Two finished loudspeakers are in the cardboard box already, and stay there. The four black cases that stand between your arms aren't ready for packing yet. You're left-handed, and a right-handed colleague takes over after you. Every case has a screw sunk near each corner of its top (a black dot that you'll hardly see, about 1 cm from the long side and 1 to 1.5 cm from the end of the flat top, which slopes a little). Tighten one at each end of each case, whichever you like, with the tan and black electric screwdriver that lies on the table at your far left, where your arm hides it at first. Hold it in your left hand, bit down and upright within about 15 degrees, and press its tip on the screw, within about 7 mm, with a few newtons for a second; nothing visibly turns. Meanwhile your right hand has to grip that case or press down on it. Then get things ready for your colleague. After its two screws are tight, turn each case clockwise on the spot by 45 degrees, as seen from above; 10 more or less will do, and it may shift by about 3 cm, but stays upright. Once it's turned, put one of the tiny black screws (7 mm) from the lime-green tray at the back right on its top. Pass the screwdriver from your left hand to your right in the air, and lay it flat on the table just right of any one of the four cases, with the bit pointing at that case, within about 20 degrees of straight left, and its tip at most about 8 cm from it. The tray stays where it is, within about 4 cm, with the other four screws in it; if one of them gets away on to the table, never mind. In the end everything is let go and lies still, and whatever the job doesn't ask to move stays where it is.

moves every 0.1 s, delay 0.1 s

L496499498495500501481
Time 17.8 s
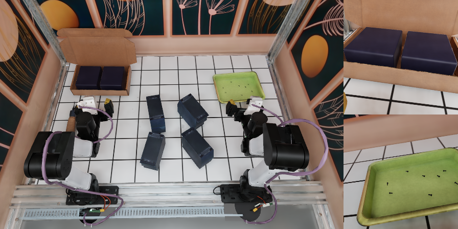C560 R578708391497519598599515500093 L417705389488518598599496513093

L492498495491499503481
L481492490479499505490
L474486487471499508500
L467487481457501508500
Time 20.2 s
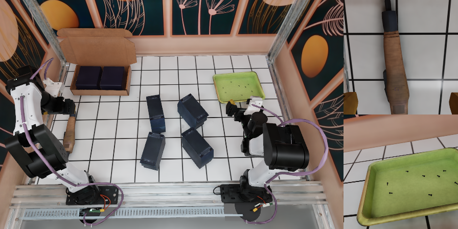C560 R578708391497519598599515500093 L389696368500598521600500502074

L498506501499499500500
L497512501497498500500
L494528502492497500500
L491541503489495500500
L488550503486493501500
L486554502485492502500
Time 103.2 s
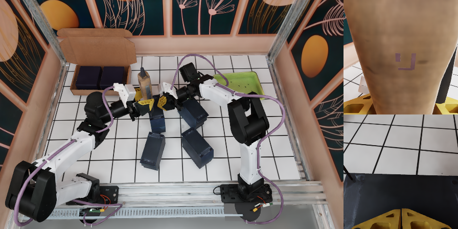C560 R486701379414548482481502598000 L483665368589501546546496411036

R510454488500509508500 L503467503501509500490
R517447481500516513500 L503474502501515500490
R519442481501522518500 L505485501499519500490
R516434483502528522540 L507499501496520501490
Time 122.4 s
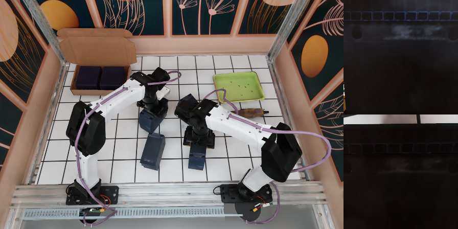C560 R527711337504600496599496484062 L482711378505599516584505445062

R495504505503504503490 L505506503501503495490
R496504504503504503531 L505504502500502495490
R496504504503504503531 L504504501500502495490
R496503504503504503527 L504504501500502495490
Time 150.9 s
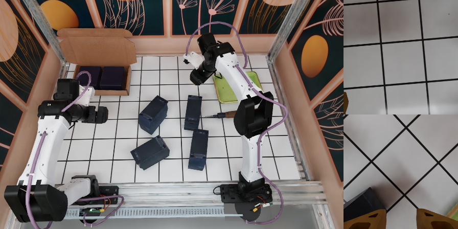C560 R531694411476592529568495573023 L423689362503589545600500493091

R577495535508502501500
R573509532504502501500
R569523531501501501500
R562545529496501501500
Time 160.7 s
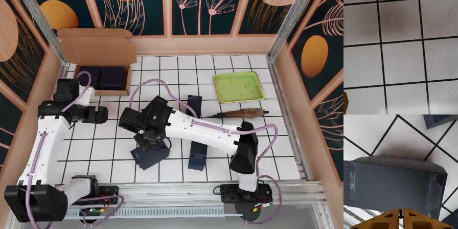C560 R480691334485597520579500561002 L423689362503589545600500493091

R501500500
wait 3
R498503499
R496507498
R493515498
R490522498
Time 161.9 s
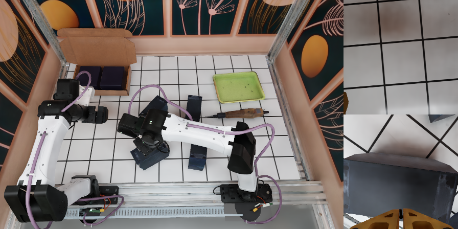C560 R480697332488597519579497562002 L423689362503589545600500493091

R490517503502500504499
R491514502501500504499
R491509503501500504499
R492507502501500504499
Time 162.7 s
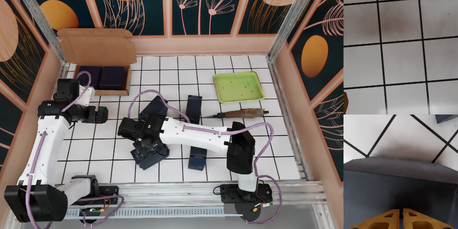C560 R478702333487597520579498562005 L423689362503589545600500493091

R495505501501500503516
R495502502
R496501501
R498501501
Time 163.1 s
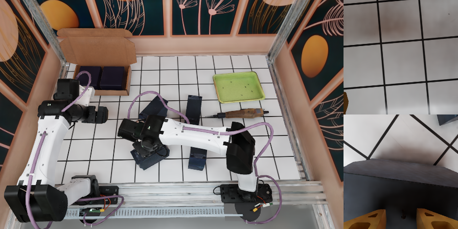C560 R478704333486597521579498562023 L423689362503589545600500493091

hold
hold
R499498500
R500494500
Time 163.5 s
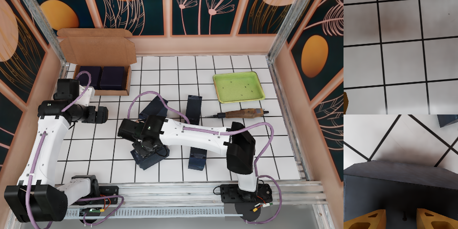C560 R477704333485597521579498562023 L423689362503589545600500493091

R502485503
R505477507499500499500
R514468519499500498495
R524463530499499496495
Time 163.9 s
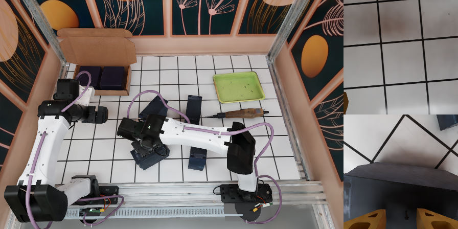C560 R476700334483596522579500562023 L423689362503589545600500493091

R543473546498499492500
R556479555497497490500
R565486558496495489500
R567487557496492491500
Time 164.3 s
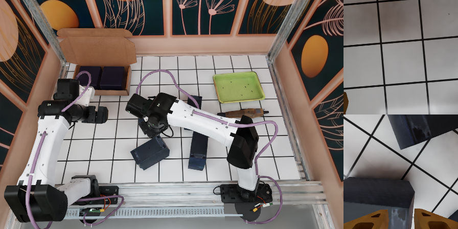C560 R486694351489597524582496558019 L423689362503589545600500493091

R567486554496490494500
R566486551496489495500
R568485547496489497500
R568484545496489497500
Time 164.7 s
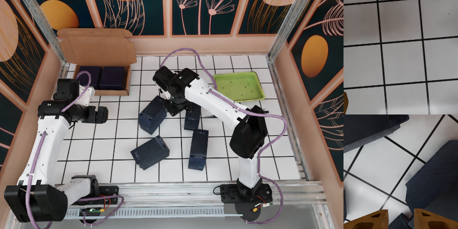C560 R508695373497598522581490557019 L423689362503589545600500493091

R568485543495489498500
R568487542495488498500
R569496538493488498500
R571502535492488498500
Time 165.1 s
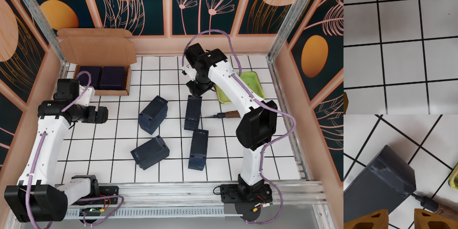C560 R532690391499597523580487558019 L423689362503589545600500493091

R570507530491489499500
R568510528491489500500
R563522522490489501500
R558534518489489502500
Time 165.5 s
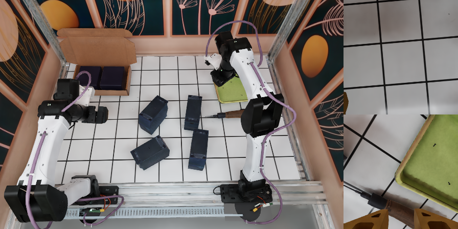C560 R557693405503598519578486560019 L423689362503589545600500493091

R553549513487489503500
R550556514488490504500
R544557515491491505500
R539554517494492506500
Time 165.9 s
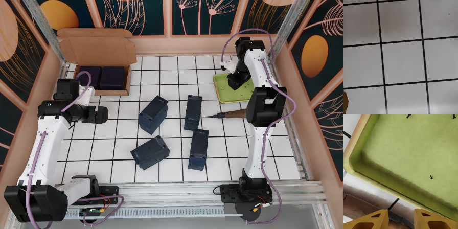C560 R577710409504600505576494565019 L423689362503589545600500493091

R527543516497493506500
R519535514499494506500
R507521510501495506500
R501511508502496506500
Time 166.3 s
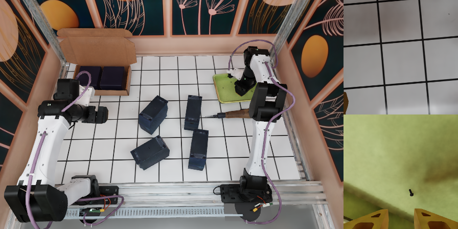C560 R587726413503600499574499567019 L423689362503589545600500493091

R498505504501496506500
R498504500500497506500
R498504498499498505500
R498504497498498505500
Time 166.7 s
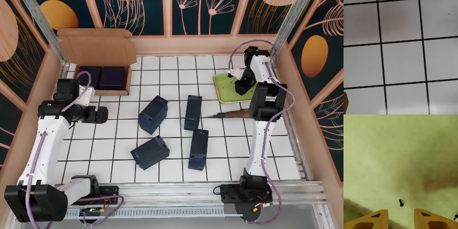C560 R587727415502600502573497569019 L423689362503589545600500493091

R498504496498498505500
R498503496498498505500
R499503496498499505500
R499503496497499504500
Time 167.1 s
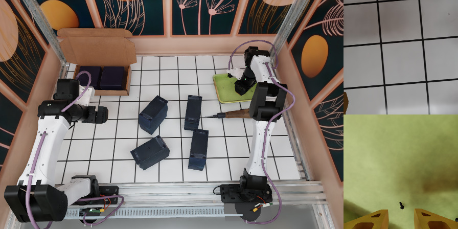C560 R587727415500600503572498569019 L423689362503589545600500493091

R499503496497500502500
R498502496
R498498497
R499495498
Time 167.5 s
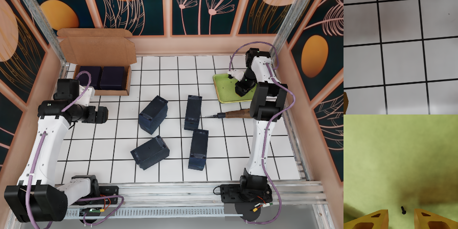C560 R587729414498600501572501569019 L423689362503589545600500493091

R499495499
R499496500
R499497500
hold
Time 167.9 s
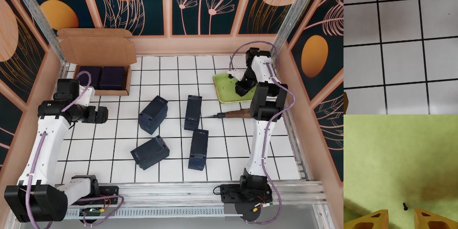C560 R587729414498600500572502569019 L423689362503589545600500493091

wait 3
R501500501
R502501501
R502504502
R502507502
R502511502
R502515501
R501519500499500500500
R501522499
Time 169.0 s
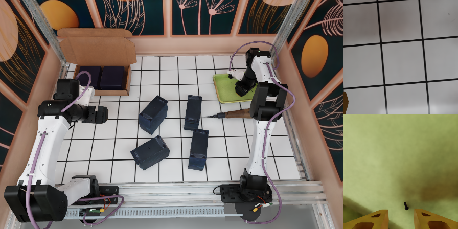C560 R587729414498600500572502569019 L423689362503589545600500493091

R501520500499500500500
R501520500
R502517501
R502515501
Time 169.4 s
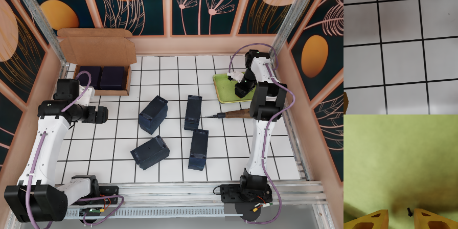C560 R587731413497600498572503569019 L423689362503589545600500493091

R502514501
R502514501
R502514501500500500481
R502513501500500500481
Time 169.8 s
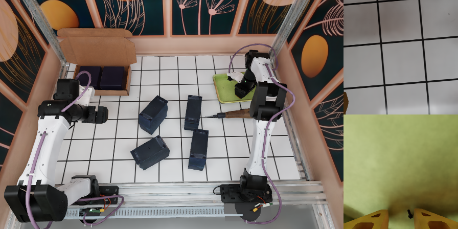C560 R587732413497600498572503569019 L423689362503589545600500493091

R501512499499500500495
R500512499
R500512499
R500512499
R500512499
R500512499
R500512499
R500512499
R500508499
R500504500
R500493501
R500482502
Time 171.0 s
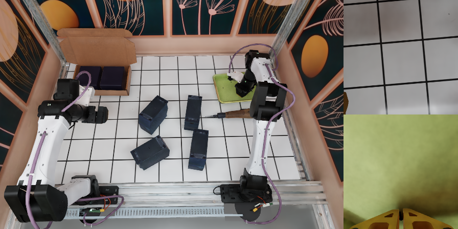C560 R587732414498600499572502569002 L423689362503589545600500493091

R494463500501500500499
R487448495502499500499
R472435486504499501499
R459419482507499501499
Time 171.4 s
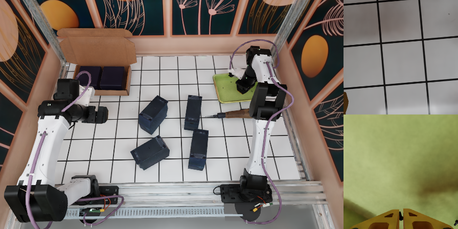C560 R588728415498600500572502569002 L423689362503589545600500493091

R443405477511499501499
R434402472512500502499
R430418464509501503499
R431436458505502504499
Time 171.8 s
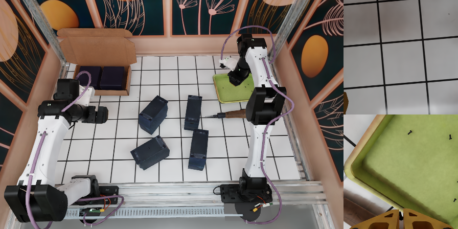C560 R570703412497599511569494572002 L423689362503589545600500493091

R429459450500503505499
R426472446498504505499
R426481442498504505499
R427482442499504505499
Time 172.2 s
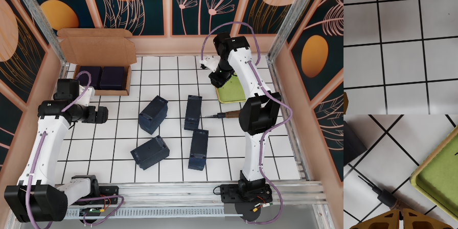C560 R546694399495599510567496574002 L423689362503589545600500493091

R440484451500505505499
R451486462502506506499
R470488477503507505499
R482489487504506505499
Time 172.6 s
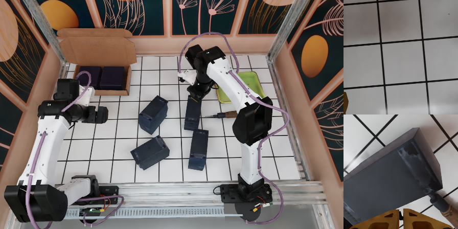C560 R526695382494600504566501575002 L423689362503589545600500493091

R490486497506505505499
R494484499507504505499
R494482500507502505499
R494480500507501505499
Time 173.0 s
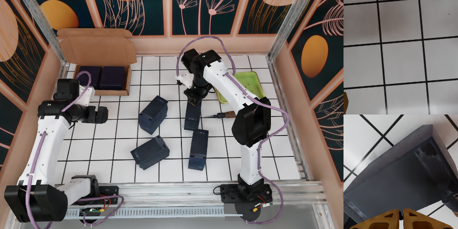C560 R525696380495600502569502572002 L423689362503589545600500493091

R494480500507501505499
R494480500507501505499
R495483499506500504499
R497489499504500503499
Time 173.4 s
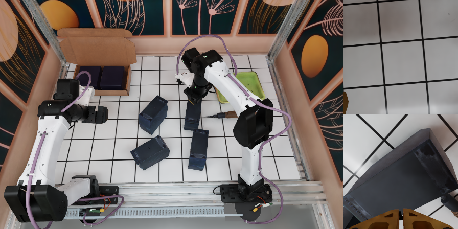C560 R524693380492599507570501572002 L423689362503589545600500493091

R498498500
R500504501
R500504501
R500503501
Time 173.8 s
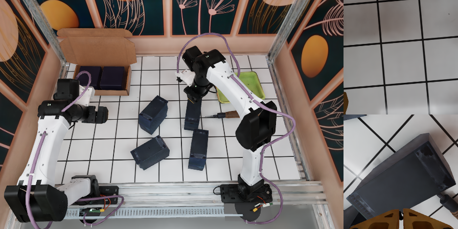C560 R523691380490599510570500572002 L423689362503589545600500493091

R500503501
R500503500
R500503500
R500503500
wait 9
R500505500
R500508499
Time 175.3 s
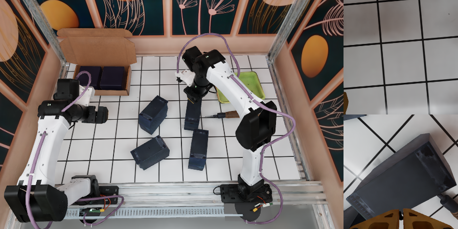C560 R523691380490599510570500572002 L423689362503589545600500493091

R499514498
R498517497
R497517498
R497514500503500502499
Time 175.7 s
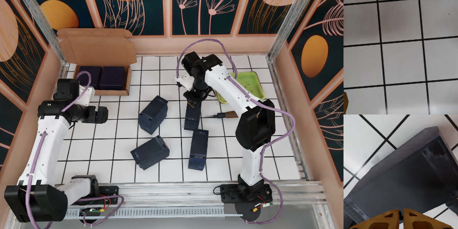C560 R524698379492600505570501572002 L423689362503589545600500493091

R496506503505500503499
R497501504505501503499
R497497504505501503499
R497499504505500503499
